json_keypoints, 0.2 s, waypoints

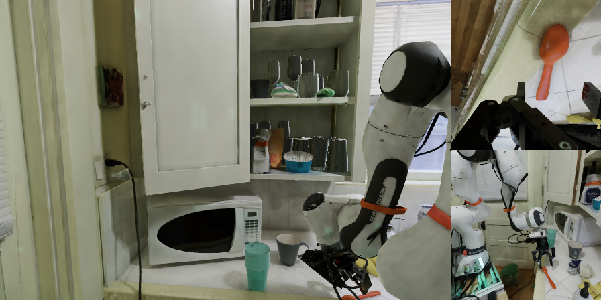R 333 -284 56, -11 -50 -86, 98 -21 -1, 66. Camera -71 447 573, 85 -52 -11, -52 -85 -1
{"arm": {"points": [346.0, -223.9, 158.8, 290.4, -274.9, 56.1, 374.8, -292.6, 55.4]}}

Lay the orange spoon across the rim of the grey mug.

{"arm": {"points": [348.9, -229.3, 159.7, 293.6, -282.0, 57.6, 377.7, -300.4, 57.9]}}
